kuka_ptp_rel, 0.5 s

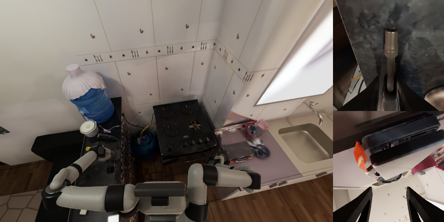R joints -32 78 -78 -110 -45 65 -35, 321 -498 47, 32 -71 -63, 93 11 34, 44. L joints -87 85 -102 -107 -68 -40 -21, 296 354 155, 21 3 -98, -13 99 0, 22. Camera -104 -34 1159, 63 1 -77, -2 -100 -3

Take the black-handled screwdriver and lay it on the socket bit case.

R: GRIP(44.4)
L: PTP_REL {A1 -0.01, A2 0.00, A3 -0.02, A4 0.02, A5 0.00, A6 0.10, A7 0.00}
L: GRIP(0.0)
